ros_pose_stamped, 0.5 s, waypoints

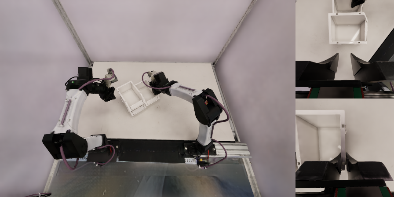R 395 -15 63, 54 40 -74, 58 -81 -1, 13. L 274 244 199, 40 -59 -70, -82 -57 1, 44. Camera -122 17 842, 50 2 -87, 2 -100 -1
right_pose: {position: {x: 0.3951, y: -0.0145, z: 0.0633}, orientation: {x: -0.889, y: -0.283, z: -0.341, w: 0.114}}
right_gripper: {position: 0.0130}
left_pose: {position: {x: 0.2742, y: 0.2442, z: 0.1987}, orientation: {x: 0.819, y: -0.424, z: 0.339, w: 0.185}}
left_gripper: {position: 0.0439}

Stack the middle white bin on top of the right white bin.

right_pose: {position: {x: 0.4017, y: -0.0209, z: 0.1804}, orientation: {x: -0.886, y: -0.276, z: -0.353, w: 0.121}}
right_gripper: {position: 0.0000}
left_pose: {position: {x: 0.2742, y: 0.2442, z: 0.1987}, orientation: {x: 0.818, y: -0.425, z: 0.340, w: 0.185}}
left_gripper: {position: 0.0436}
